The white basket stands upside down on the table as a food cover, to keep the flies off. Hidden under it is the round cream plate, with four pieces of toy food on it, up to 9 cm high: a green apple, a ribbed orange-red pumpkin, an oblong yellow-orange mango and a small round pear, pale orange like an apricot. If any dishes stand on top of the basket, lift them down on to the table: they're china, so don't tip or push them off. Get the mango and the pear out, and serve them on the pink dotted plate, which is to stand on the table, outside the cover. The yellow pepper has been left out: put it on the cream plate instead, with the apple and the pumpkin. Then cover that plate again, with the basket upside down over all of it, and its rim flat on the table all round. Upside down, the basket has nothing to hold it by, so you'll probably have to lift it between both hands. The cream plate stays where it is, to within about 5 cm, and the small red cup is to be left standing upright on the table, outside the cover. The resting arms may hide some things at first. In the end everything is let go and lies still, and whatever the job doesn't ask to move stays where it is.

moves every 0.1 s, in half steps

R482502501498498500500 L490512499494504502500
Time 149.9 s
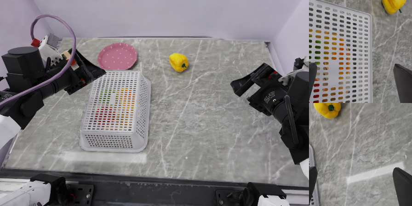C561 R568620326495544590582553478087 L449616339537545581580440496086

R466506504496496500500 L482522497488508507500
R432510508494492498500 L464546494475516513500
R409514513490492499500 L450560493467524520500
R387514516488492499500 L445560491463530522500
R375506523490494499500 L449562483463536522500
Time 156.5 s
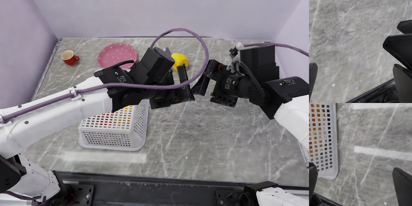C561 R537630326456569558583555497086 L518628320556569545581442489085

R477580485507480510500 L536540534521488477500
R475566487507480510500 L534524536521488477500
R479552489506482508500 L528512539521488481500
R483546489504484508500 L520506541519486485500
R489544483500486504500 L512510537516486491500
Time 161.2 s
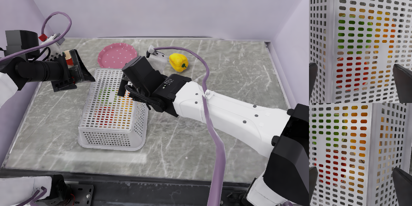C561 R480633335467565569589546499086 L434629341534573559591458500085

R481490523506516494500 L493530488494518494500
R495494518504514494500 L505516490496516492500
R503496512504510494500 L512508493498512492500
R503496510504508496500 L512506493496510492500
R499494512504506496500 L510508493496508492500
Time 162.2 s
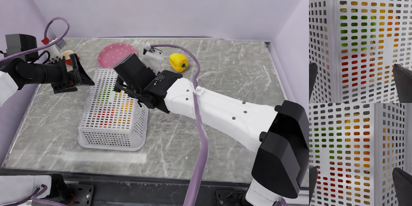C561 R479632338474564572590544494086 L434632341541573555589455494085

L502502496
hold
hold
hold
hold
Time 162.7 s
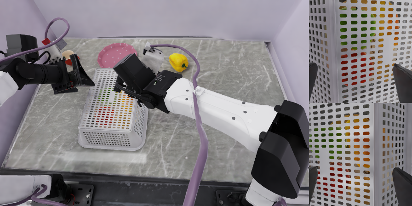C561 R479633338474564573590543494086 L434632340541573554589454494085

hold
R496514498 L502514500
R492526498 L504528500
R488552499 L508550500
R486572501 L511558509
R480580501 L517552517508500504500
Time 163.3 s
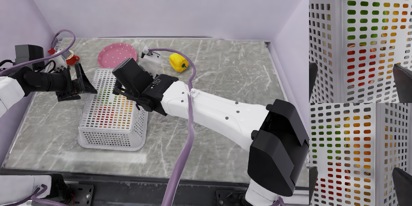C561 R477638338474564572590543494086 L434641337542576550589454497085

R476576501 L525542523512500503500
R470550504 L531526526512500503500
R470532504 L529516524512498503500
R462504502503498512500 L531500520510500497500
R448480501505494522500 L537492512508502492500
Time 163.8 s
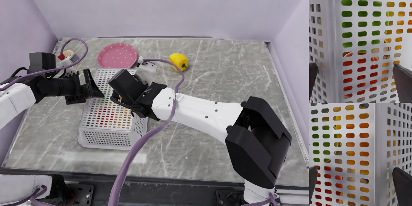C561 R474646338476565572591541493086 L438647337541575551589455495085

R417448493506486538500 L556484501503510482500
R389420484509480552500 L576476490500516472500
R381384477511478557500 L581448482500520470500
R372346469511476561500 L585418473502522468500
R374316465511476561500 L584388469502522468500
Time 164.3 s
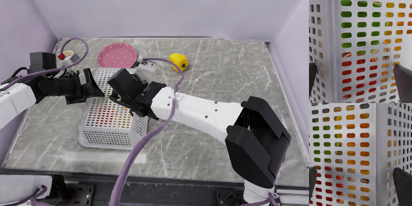C561 R474645338477566572591540493087 L438646337541575552589455495087

R374292461512476563500 L584356467502522466500
R382282458512478563500 L590336467504522466500
R391280450510476564500 L596332461502524464500
R415286443508474564500 L618344453500524464500
R435294440505472562500 L639354446498524464500
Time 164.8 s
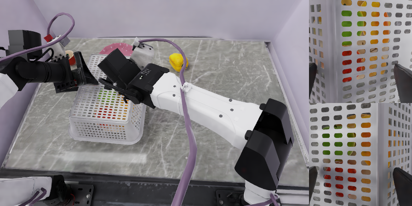C561 R475627337478565573592539492087 L440625338539574555590457494087

R471316442503470562500 L673378444498524464500
R493336450503468562500 L695392445500522462500
R510364459503464562500 L712410450500518460500
R514392459501460562500 L716420454500516458500
R512416461501456558500 L714420462504512458500
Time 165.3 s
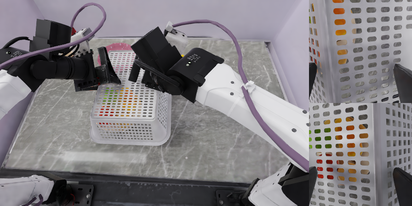C561 R498614333479567571591539489087 L463618331542575551589456490087

R508428464501454556500 L713420474508510458500
R510436465501452552500 L716418486510506457500
R512438465503452550500 L716410494514504455500
R516442463503450548500 L718404500517502453500
R520450457501448546500 L720400500519502451500
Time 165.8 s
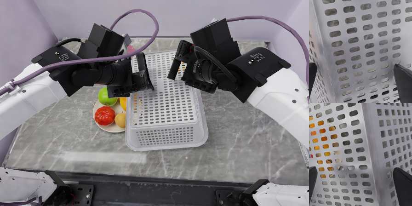C561 R523613332477570568591541488087 L489619325542577547589456492087

R519468451496446544500 L718406500519500449500
R519488447494446540500 L716412500521500449500
R495520444492446540500 L693434505521498449500
R475544443492446538500 L671450513523498447500
R445562449494450538500 L642462524525498445500
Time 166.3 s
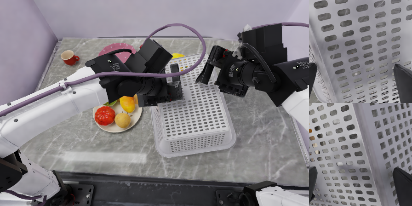C561 R542620329473573563590542490087 L509626320541580544590458493087

R428566460498452538500 L624470533529498440500
R418566468502458540500 L616474536531498440500
R419562476506462540500 L616472538531500438500
R421544482510466539500 L620452539533502436500
R421526486512468539500 L622438537533502436500
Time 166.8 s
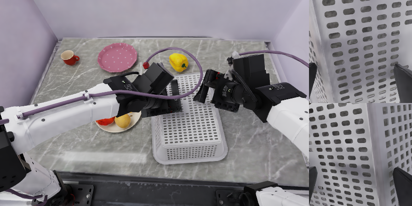C561 R542639326469576558590542493087 L509643320538580545591459496087

R425510492512470537500 L616426540533502438500
R432504494512472535500 L608424540531500442500
R437506489506476532500 L594440535525500453500
R443510483500478530500 L578460530520500461500
R459508484497484522500 L548478529517496477500
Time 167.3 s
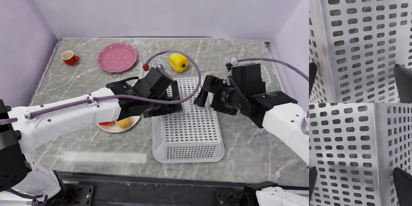C561 R544645327470575559591541494087 L510645322540577550590456495087

R477508487499490514500 L520496533513492489500
R495510486497492512500 L498500532512492495500
R513510485496494508500 L476504531510492499500
R511510485496494508500 L481502525510492499500
R507512484496494506500 L487494523510494497500
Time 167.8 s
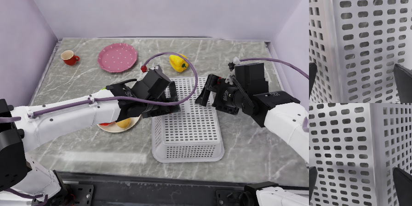C561 R545645327469574560590543494087 L508648324539576551590456497087

R499514482496492506500 L495486520510496497500
R497514480496492504500 L495486516510496499500
R497514480496492504500 L493486516510496499500
R499512484498494504500 L493486516510496499500
R499504490 L493486516508496500500
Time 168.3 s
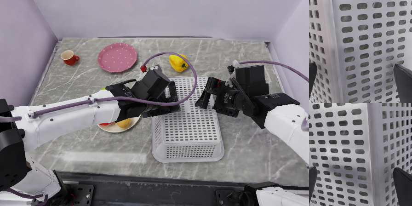C561 R545647325466575557589544495087 L508648324540576552590456496087

R500498496 L493486514508496500500
R498492502 L495488510506496500500
R498494504 L498488506
R500498504 L504488502
L506490500
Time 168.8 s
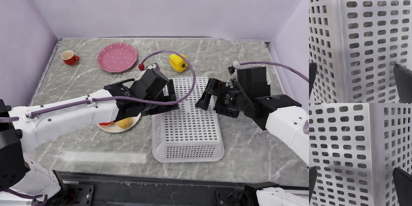C561 R545647324465574557589545496087 L507647326537575555590457497087

L506492500
L508494498
L508496498
L506496500
L506496500
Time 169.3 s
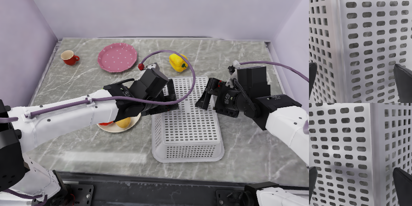C561 R545646325464574557589545497087 L507647326538574555590457497087

L506496500
L506496498
L506496500
L504496500
L504496500
L504496500
L504496500
L502496502
L504498500
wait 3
R502484500 L496480502
R506466500 L492460502
R508430504500498498500 L480438497502498502500
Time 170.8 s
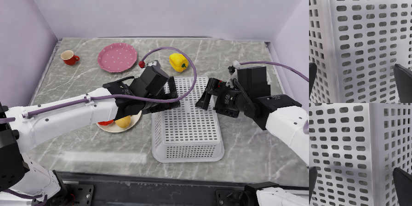C561 R545646325465574557589545496087 L508643327540573556589454496087

R511394509 L463428486500494506500
R500370534510488491500 L428456472507478518500
R490372545511478485500 L402488463512462529500
R481416555507472480500 L369528453518444543500
R471462562503470476500 L346558440519434553500
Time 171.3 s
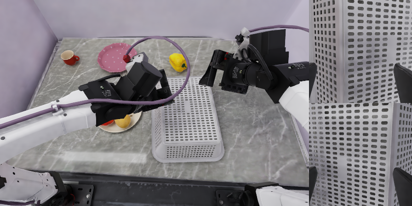C561 R545624336465570562591541506087 L499631322529568567590457505087

R464514576503466474500 L330572439523426557500
R457540593506464472500 L319566448527418559500
R452550619514460471500 L330564459531422554500
R448544641524458471500 L342562467533426554500
R445536657533456472500 L369560477529440548500
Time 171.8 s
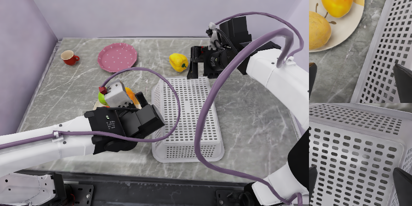C561 R538637354464577553593527525087 L479640312486561578589473538087

R443528663537456472500 L391558482523454547500
R443528661537456472500 L413540489516472537500
R441530660535456472500 L432520494512484531500
R446526641531460474500 L446510495510492528500
R451524623527462476500 L454508495506496528500
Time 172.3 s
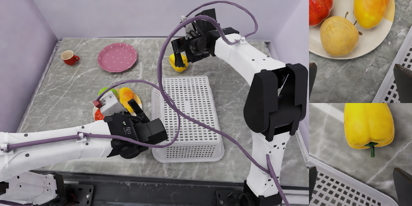C561 R529648384462574556587508549087 L472645311470556577583475550087

R463512586521470481500 L456510494504498530500
R471504560515476483500 L458512494504500530500
R479498527507484488500 L462512494502502528500
R484492509504488492500 L470510496501502522500
R488494497500492496500 L482502497501502514500
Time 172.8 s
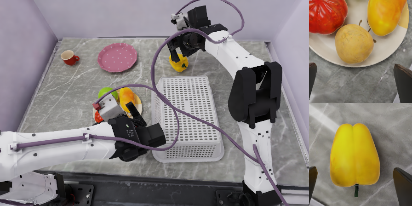C561 R526650394462572558582497558087 L468646311463551578585483551087

R488494495500494496500 L494498500500500506500
R488492497
R488492497
R488492499 L504500500
R492496498 L504498500
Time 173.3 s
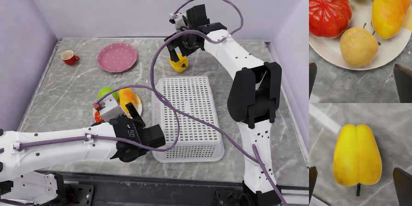C561 R525649394461572557580496559087 L466646311462549578585486550087

L504498500
R502506498 L504498500
R502504500 L504498500
L504498500
L504498500
L504498500
L501514510
L497530520
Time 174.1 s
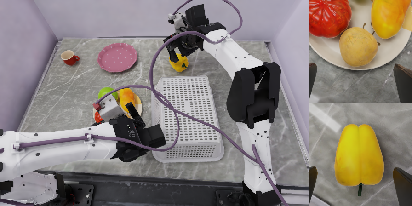C561 R524649394461573557580496560087 L467646311463549579585485550087

L494554534
L486576543
L487582547
L493580546
L502564540
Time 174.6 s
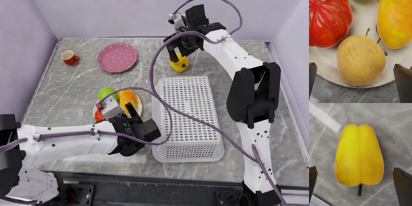C561 R524649394461573557580496560087 L464658317461549578585486551087

L504552534
L505534524
L505524514
L500516508
L496516504
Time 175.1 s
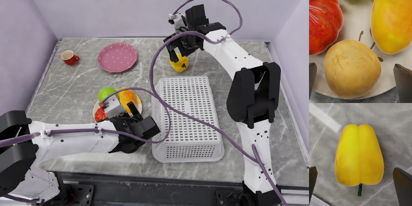C561 R524649394461573557580496560087 L465661320463549579585484550087

L494516502
L492516500
L492514498
L496512498
L498506498
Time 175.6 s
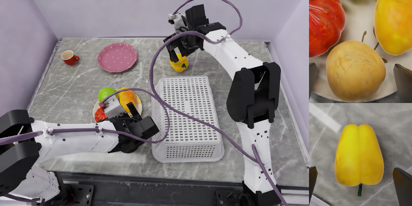C561 R524649394461573557580496560087 L464663320463550578585485550087

hold
hold
hold
hold
L500500500500500498460
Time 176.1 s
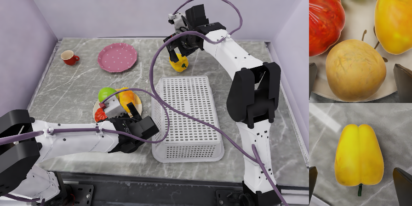C561 R524649394461573557580496560087 L464664320463550578585485550081

L498500500500500498460
L500498500500500500460
L500496500500500500472
L502494500500500500472
L502494500500500500473
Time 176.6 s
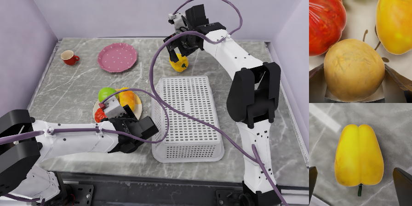C561 R524649394461573557580496560087 L464664320463550578585485550058

L502474500
L504456502
L506420502
L510390503
L510388501
L502406498
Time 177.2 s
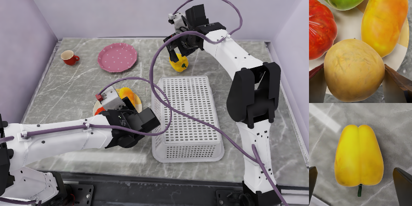C561 R524649394461573557580496560087 L466651321464550579585483550057

L494446492
L491472490
L496482492
L502482496
L504482500
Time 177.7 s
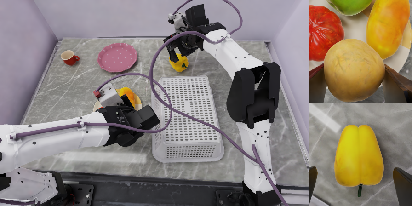C561 R524649394461573557580496560087 L464648320462551577586488550057

L506480502504500496490
L506482502504498494490
L506484502504498494490
L504490502
hold
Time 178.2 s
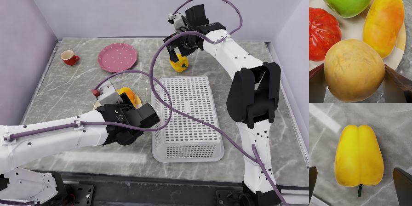C561 R524649394461573557580496560087 L465646321463551578585485551057

hold
hold
L499486512
L497472524
L495452558
L493438587500498502490
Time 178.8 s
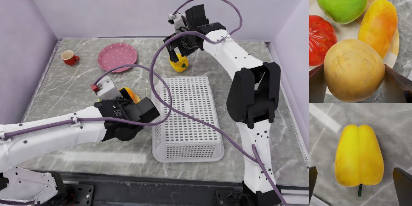C561 R524649394461573557580496560087 L464641325462550578584483552057

L489454623
L494476647
L499520662494504506490
L505550672492506506490
L512558678496508504490
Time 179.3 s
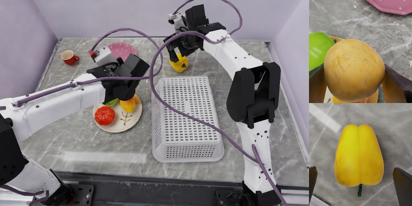C561 R524649394461573557580496560087 L460638352456551574580485558057

L514552680500510500490
L512544682502510498490
L510540686504508498490
L508542682504506498490
L504548674502506500490
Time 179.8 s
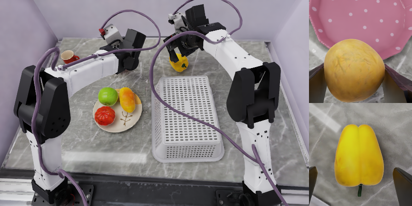C561 R524649394461573557580496560087 L460646385456551574580485558057

L502550648500506500490
L499548626498506502490
L499560582494506502490
L499572550494508504490
L499582520492508504490
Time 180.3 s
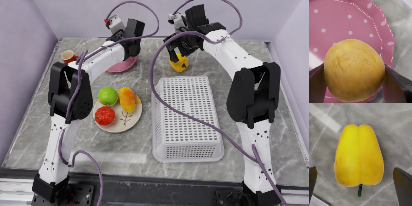C561 R524649394461573557580496560087 L460653405456550575580483558057

L501582512494506502490
L501576512
L501574512
L499564510
L499550510
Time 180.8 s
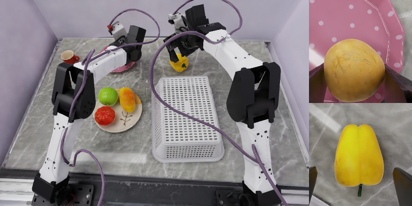C561 R524649394461573557580496560087 L460660405456551574580485558057

L499540510
L499534510
L499534510
L498536508
L498534506
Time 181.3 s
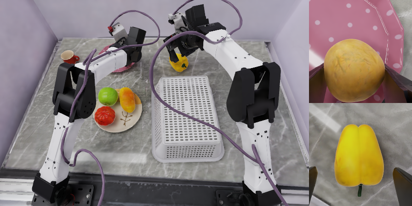C561 R524649394461573557580496560087 L460662406457551575581484557057

L496526504
L498512504
L500498504
hold
hold
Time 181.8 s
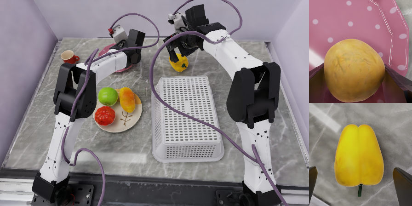C561 R524649394461573557580496560087 L460664406457551575581485556057

hold
L500500498498500502522
L500498498498500502522
L500494498500500502528
L500488498500500500509
